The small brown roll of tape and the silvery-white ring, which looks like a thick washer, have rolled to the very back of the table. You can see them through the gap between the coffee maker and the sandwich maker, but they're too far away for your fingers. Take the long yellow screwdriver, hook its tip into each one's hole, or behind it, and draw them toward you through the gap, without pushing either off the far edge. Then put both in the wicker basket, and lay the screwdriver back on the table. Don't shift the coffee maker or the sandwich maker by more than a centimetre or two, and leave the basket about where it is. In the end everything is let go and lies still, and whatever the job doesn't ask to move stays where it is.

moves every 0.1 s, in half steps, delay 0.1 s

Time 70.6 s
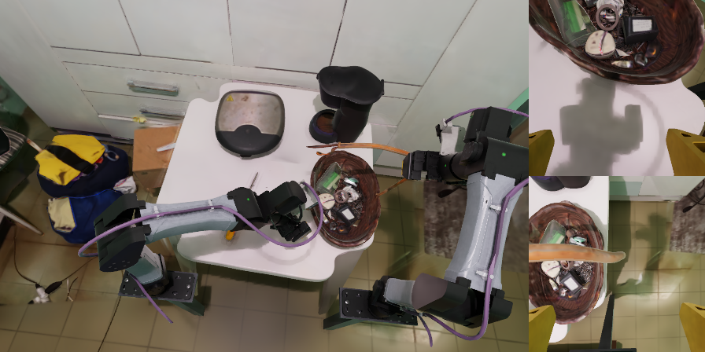C562 R604667345507590544599499488093 L527706333552580530550500413080

hold
hold
hold
hold
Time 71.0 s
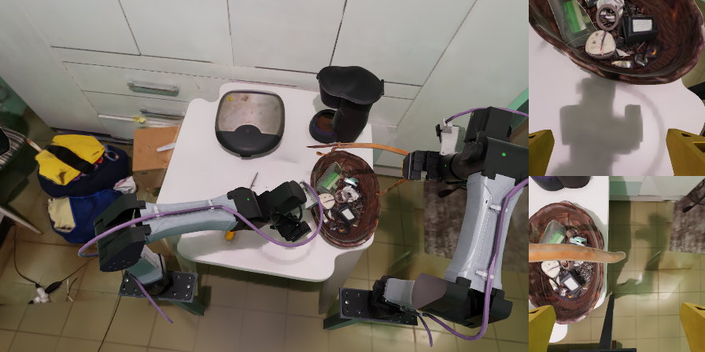C562 R604667345507590544599499488093 L527706333552580530550500413080

hold
hold
hold
hold
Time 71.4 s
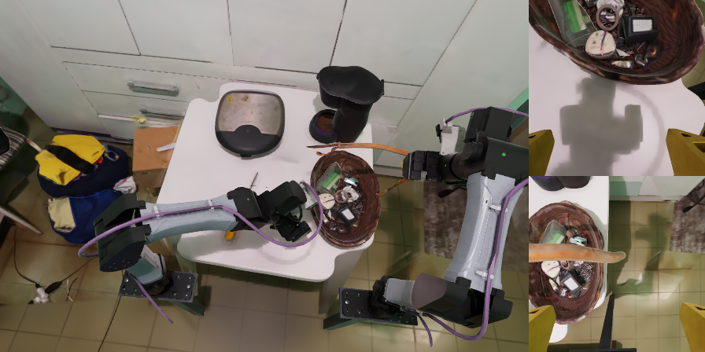C562 R604667345507590544599499488093 L527706333552580530550500413080

hold
hold
hold
hold
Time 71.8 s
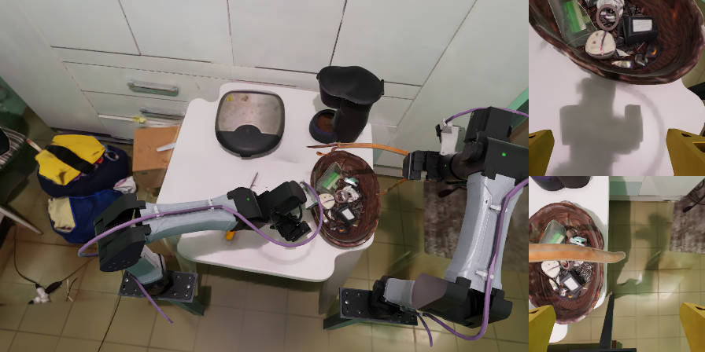C562 R604667345507590544599499488093 L527706333552580530550500413080

done
